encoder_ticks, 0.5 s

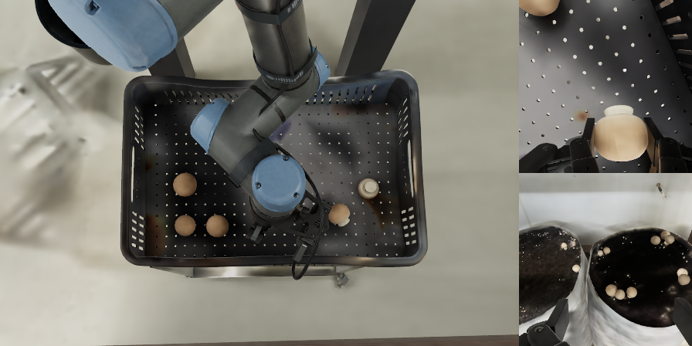R joints -56 -35 -134 -48 64 18, 377 -306 1372, 84 4 -54, 3 -100 -1, 88. L joints 135 -147 -112 -12 87 -18, -480 -2 698, -3 6 -100, -88 47 6, 44. Camera -626 -3 1892, 19 1 -98, -1 -100 -1
1412,1649,524,1504,2776,2256,88,3578,380,774,1910,3034,1841,44

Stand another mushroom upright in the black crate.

1412,1649,524,1504,2776,2256,88,3620,376,815,1784,2928,1680,4
